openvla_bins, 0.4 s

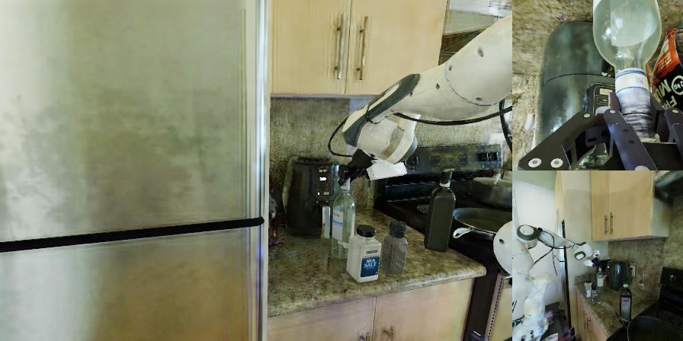R 315 40 973, -26 64 73, -92 8 -39, 29. Camera 530, 0 -98 -22

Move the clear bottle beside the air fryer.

84 130 124 128 112 125 1
